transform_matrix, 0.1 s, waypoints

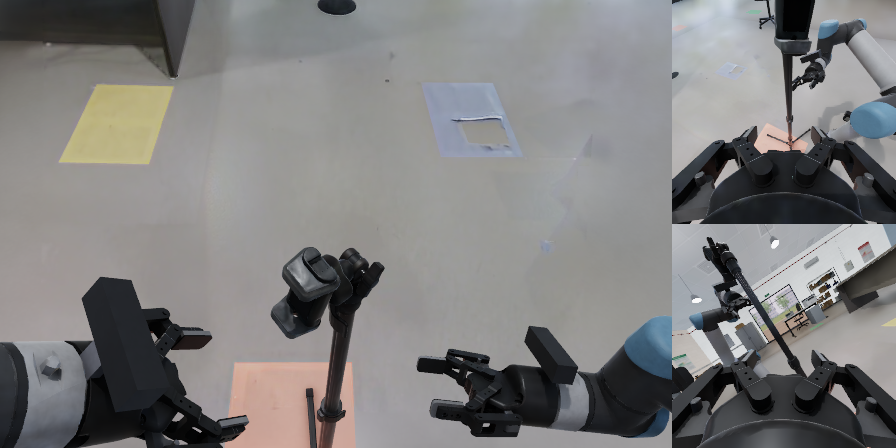R 358 -109 611, 1 100 9, 86 3 -52, 85. L 283 126 768, 41 -57 -72, -85 -52 -8, 85. Camera 86 28 1242, 64 -1 -76, 4 -100 4
right matrix: 0.517 0.856 0.014 0.358 -0.085 0.035 0.996 -0.109 0.852 -0.516 0.091 0.611; gripper: 0.085
left matrix: 0.329 -0.852 0.407 0.283 -0.642 -0.518 -0.565 0.126 0.692 -0.075 -0.718 0.768; gripper: 0.085

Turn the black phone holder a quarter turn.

right matrix: 0.295 0.935 -0.198 0.368 -0.292 0.285 0.913 -0.070 0.910 -0.211 0.357 0.676
left matrix: 0.217 -0.877 0.429 0.271 -0.588 -0.468 -0.659 0.100 0.779 -0.109 -0.618 0.865
